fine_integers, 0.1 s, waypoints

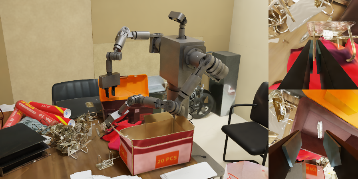R 457 -160 204, 0 1 -100, -94 -34 0, 41. L 527 45 71, 37 -52 -77, -82 -57 -1, 5. Camera 942 1680 934, -32 -88 -34, -94 34 0
45735,-16044,20354,-25646,18053,99,4059,52694,4537,7098,23930,-12498,8679,455

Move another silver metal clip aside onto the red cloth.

45731,-16044,20318,-25631,18050,77,3953,53170,4666,8314,23872,-12382,8734,0
